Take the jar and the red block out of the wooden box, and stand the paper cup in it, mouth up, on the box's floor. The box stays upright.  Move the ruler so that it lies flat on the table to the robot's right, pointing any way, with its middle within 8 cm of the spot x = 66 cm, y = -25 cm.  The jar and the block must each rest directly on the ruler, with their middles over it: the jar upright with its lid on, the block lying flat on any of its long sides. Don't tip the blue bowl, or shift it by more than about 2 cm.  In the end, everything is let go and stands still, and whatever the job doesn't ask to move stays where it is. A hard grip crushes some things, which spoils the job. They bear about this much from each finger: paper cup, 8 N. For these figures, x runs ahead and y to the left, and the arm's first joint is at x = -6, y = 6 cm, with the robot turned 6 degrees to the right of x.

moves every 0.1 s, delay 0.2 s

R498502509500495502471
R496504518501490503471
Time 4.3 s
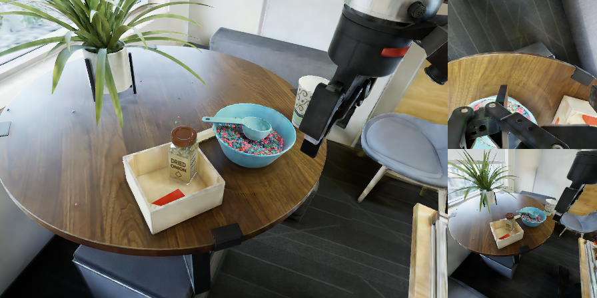C542 R543564329501600501433501426088e660482304

R493508532501483506473
R491511542501479507483
R490513548502476508493
R490513549502474508500
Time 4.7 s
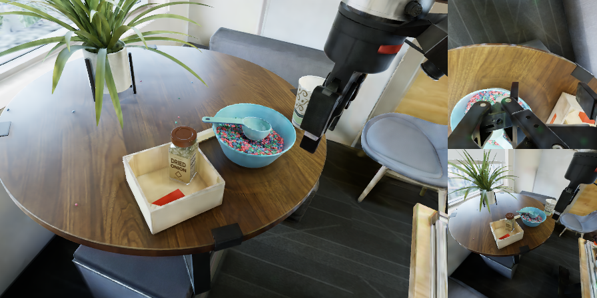C542 R542565333497600501440499420062e659482305

R490513547502473508500
R490512545502473509500
R490511543502473509500
R489511541501474509500
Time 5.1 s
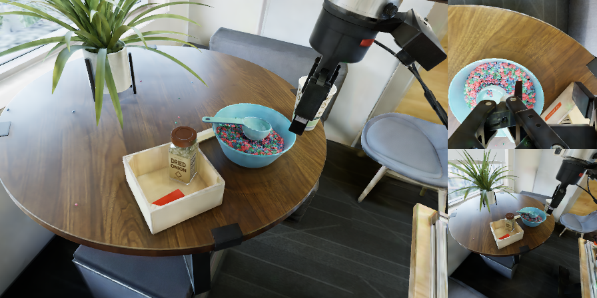C542 R539568348490599501463497407058e658482308

R489511539500474510500
R489511538500473510500
R488511539501473510500
R487511541501473510500
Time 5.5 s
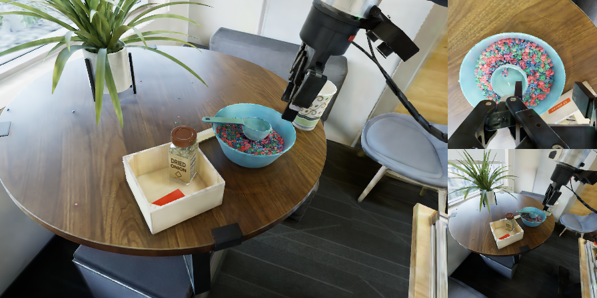C542 R537571361482598499488496401058e655482312

R485511542501473510500
R483510543501473510500
R481510544501474510500
R480510545501474510500
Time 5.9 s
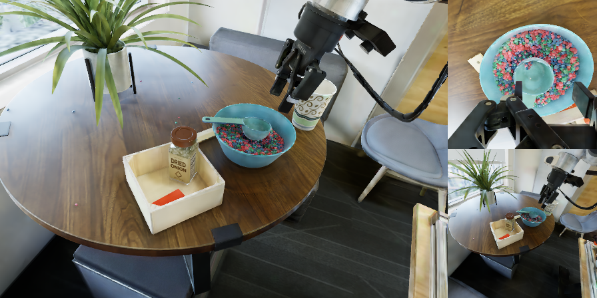C542 R535575372474596493515497401058e651482316

R480511545498474509500
R481511546496474509500
R482512545493473508500
R482511545492473507500
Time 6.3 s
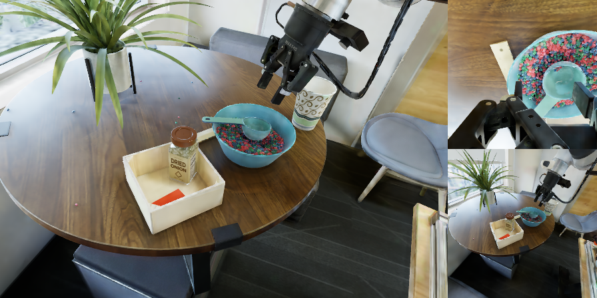C542 R532579384468594486540500408058e643484323

R481512544492473507500
R480513543492473508500
R479514537491473508500
R479515532491473508500
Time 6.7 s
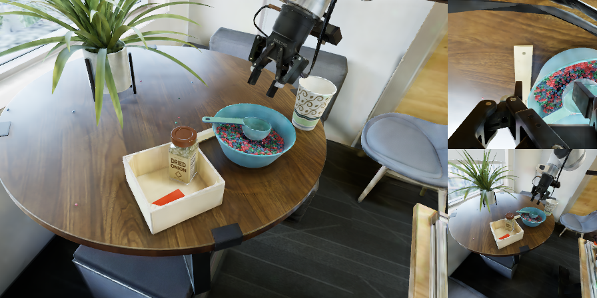C542 R530583396468590471562497422058e632490333

R479516523491473508500
R479516515491473509500
R480515505491475508500
R482513499492478508500
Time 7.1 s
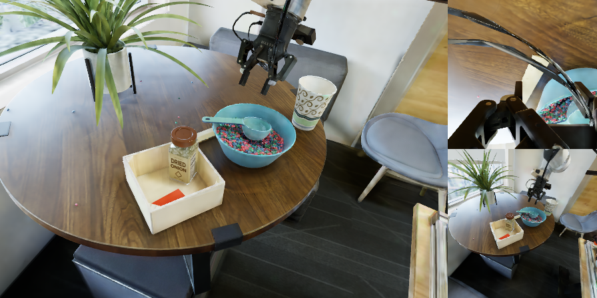C542 R527589403472585456580495441058e621499345

R484510497493481507500
R488504498495487506500
R490500498496490505500
R493498497496491505500
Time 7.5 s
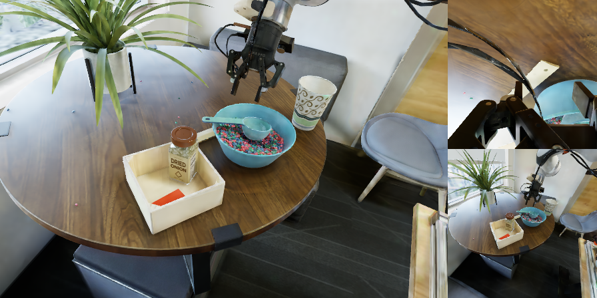C542 R523595402479581445591496459058e615509353

R494498495496492505500
R495499494496492504500
R496500494496492504500
R496500495496493503500
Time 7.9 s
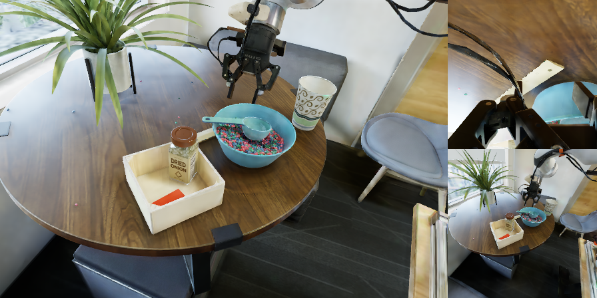C542 R522596401481579442594498467058e613512355

R497499498497495503500
R498497501498497502500
R499496502498498502500
R500495502498498502500
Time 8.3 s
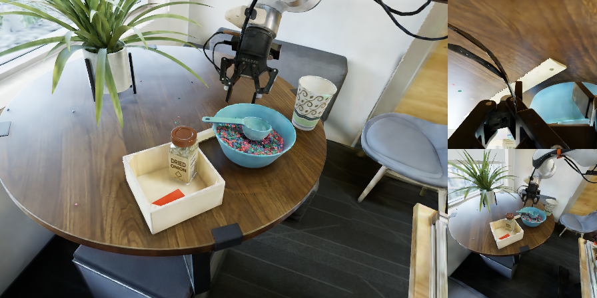C542 R521597399483578440596499471058e611514356

R500495501498498502500
R499496501
R499498501
hold
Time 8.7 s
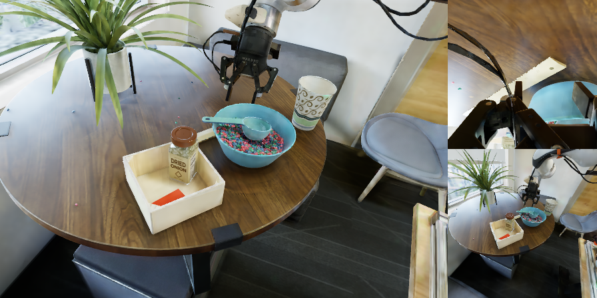C542 R521597399483577439596499473058e611515357

hold
hold
hold
hold
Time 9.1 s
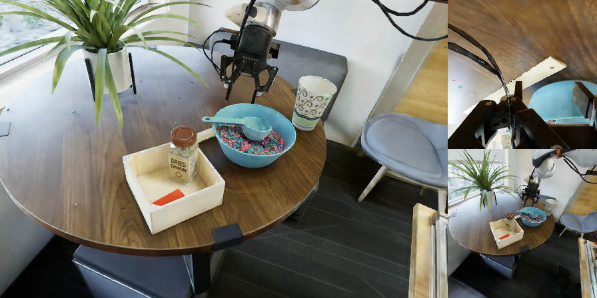C542 R521596400483577438596500473058e611516358

hold
R499501498
R498503496
R497505494
R497506493
R497508493
R497509492501502500500
R497510492
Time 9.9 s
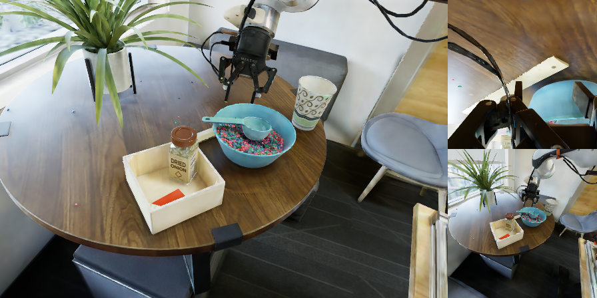C542 R520597399483576437597500474058e611516358

R497510493
R497510493
R497510492
R497509493
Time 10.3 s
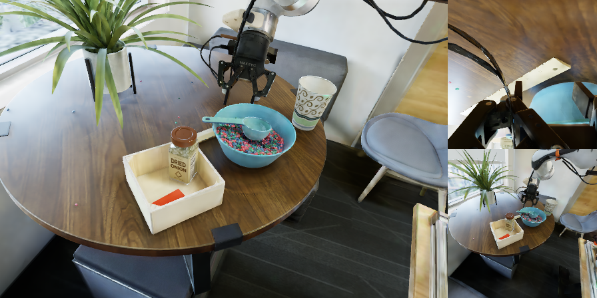C542 R520599397483576437597499474058e611516357

R497509492
R497509492
R498508493
R498509492
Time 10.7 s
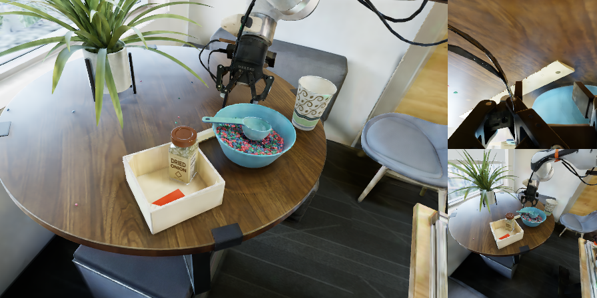C542 R519601396484575436596499474058e610516357

R498509492
R498508492
R499508492
R499508492
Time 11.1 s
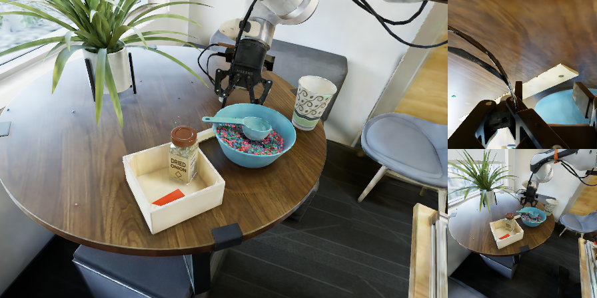C542 R518603394483575436596499474058e610516357

R499508492
R499508491
R499508491
R500508492502502501500
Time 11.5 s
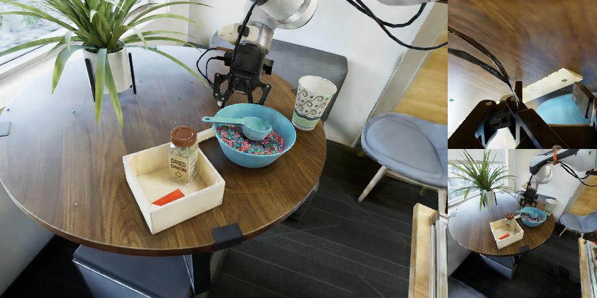C542 R518605393483575436596499474058e610516356

R499508495503502500500
R497509499503502500500
R500500500500500500500
hold
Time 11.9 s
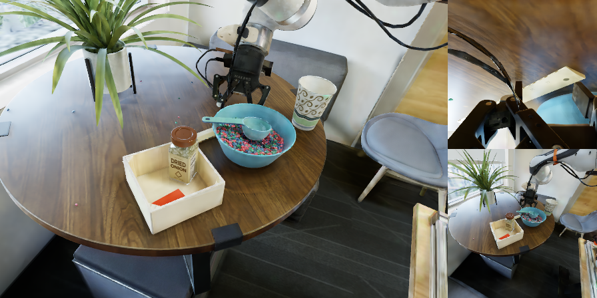C542 R517605392483575436596499473058e610516356

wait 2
R497502504501500500500
R493503508503500500500
R487503516503503500500
R482503523502506500500
R478504530502512499500
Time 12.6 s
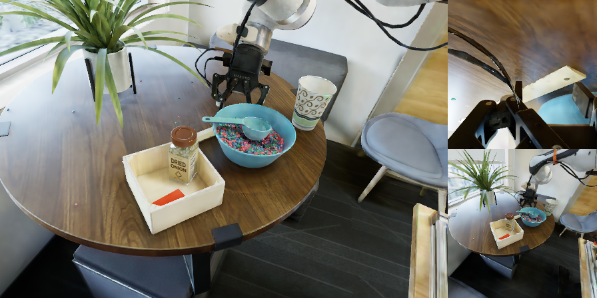C542 R517605393483575436596500474058e609517357

R476504533501516499500
R480504527501514499500
R481504525501516499500
R481504523501518499500
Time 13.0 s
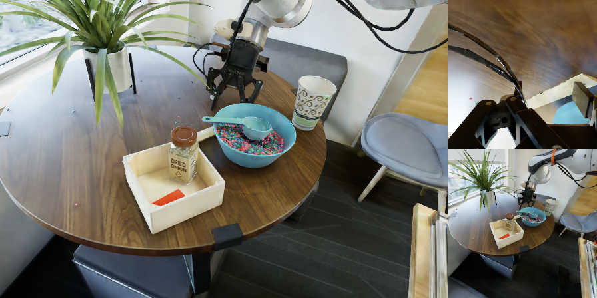C542 R512605399477576439594500466058e608521359

R483503519501516499500
R486503515501516499500
R489502512502516499500
R492503506507514495500
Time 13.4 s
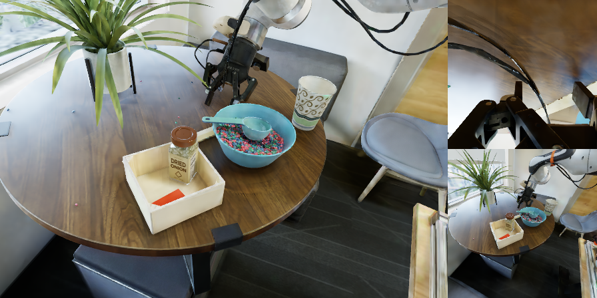C542 R508605405469575442588500453058e608523360

R496503499513512491500
R500501491516509488500
R505501487519506485500
R509501486519504486500
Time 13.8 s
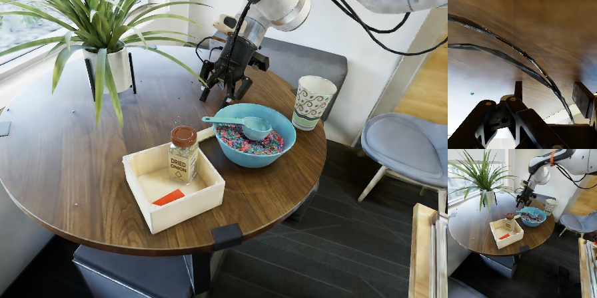C542 R504606408465578449583500444058e608521359

R511501490519503486500
R513501493518503487500
R513500497514503490500
R513499499510503493500
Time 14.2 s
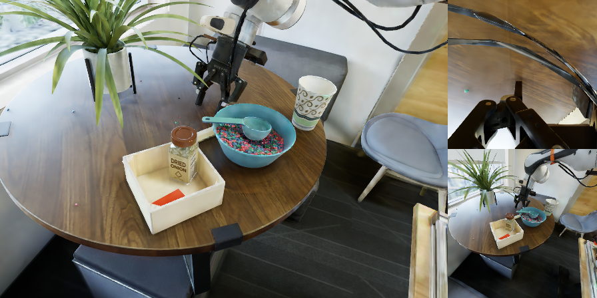C542 R502606404474589462582499442058e606516351

R513499502507503496500
R513499504505503497500
R512499504505502498500
R510499503505502498500
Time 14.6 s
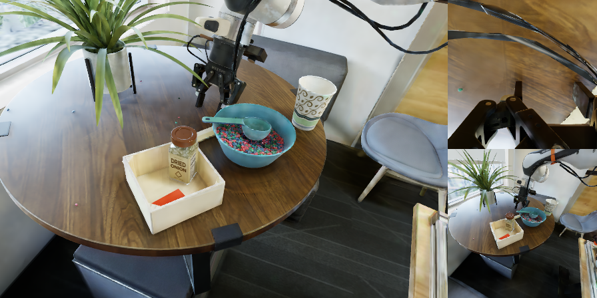C542 R503606402479592468581499442058e605514348

R509499499504502498500
R507501496
R505502495
R503504497
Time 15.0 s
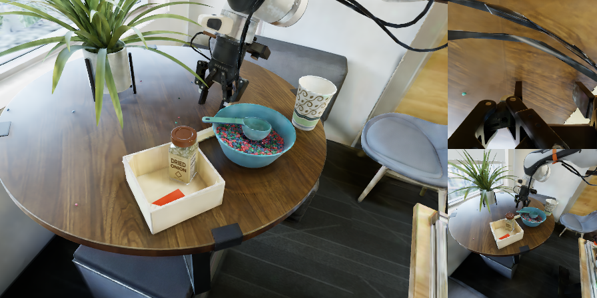C542 R504605404479594472580500441058e606512347

R502503500
R500502502
R499501502
R498500502
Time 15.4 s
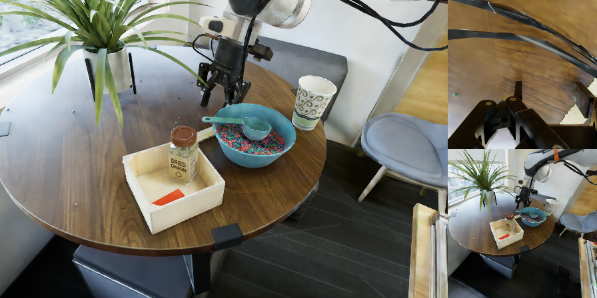C542 R506606403480594473580500440058e607511345

R497500501
R497500501
R497500501
R497500501
R497500501
R497500501
R498500501
R498501501
R498501501
R499502501
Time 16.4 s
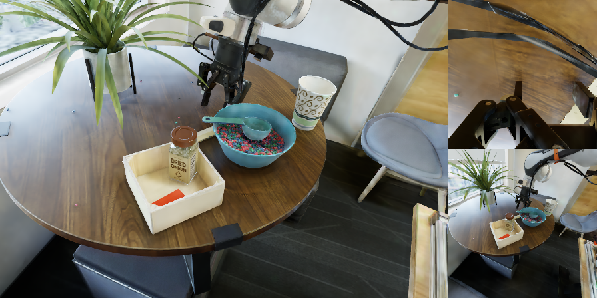C542 R506606403480594473580500440058e607511345

R499502500
hold
hold
hold
hold
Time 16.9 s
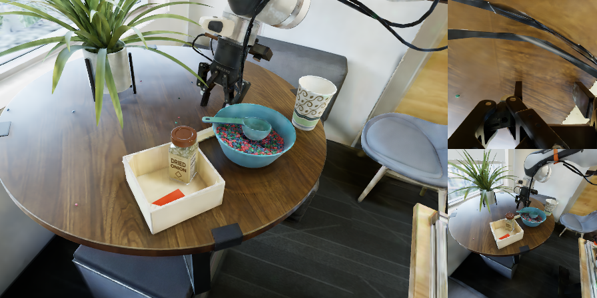C542 R505606403480594473580500440058e606511346

hold
hold
hold
hold
hold
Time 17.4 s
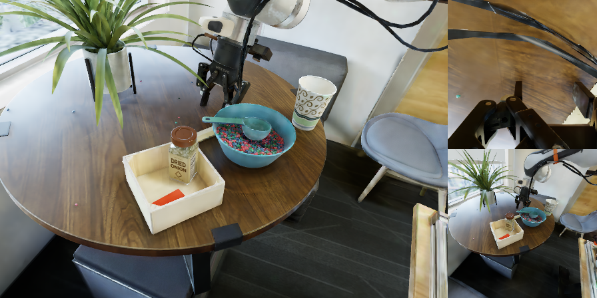C542 R505606403479594473580500440058e606511346

hold
R504495501497496501500
R507490503494493502500
R513485503490488505500
R516483502486485507500
R518487493484483509500
R519493485483481510500
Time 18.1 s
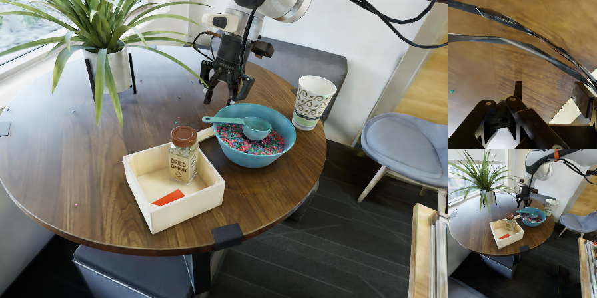C542 R508603403481592466584498446058e608512348

R518498477483481510500
R516500474483482510500
R509501479487487508500
R504503483491491506500
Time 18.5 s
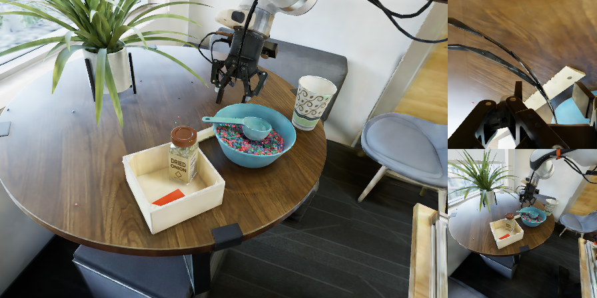C542 R516601400482584448593497463058e611513354

R500505485494494505500
R498504487496496504500
R496505488497498503500
R497507489498499502500
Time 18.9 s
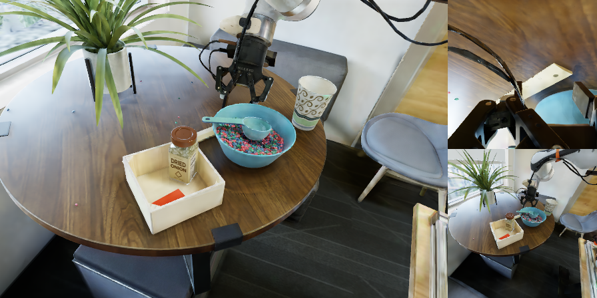C542 R519602396484578440596498473058e611515356

R497508489
R498509490
R497510491
R497511492
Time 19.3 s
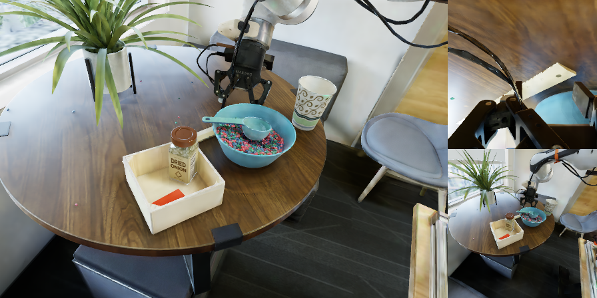C542 R518603394485577438597498474058e611515356

R496511493
R496510495
R496507496
R496506496
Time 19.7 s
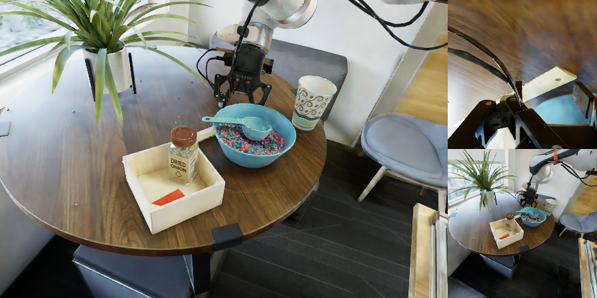C542 R519605392486577437597498475058e611516357

R496506497
R496506497
R496506497
R497505496
R499505497
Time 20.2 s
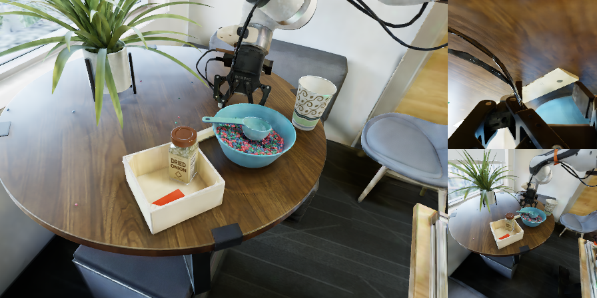C542 R518606392485576437597499475058e610516357

R501505497
R501505497
R501505497
R498505502
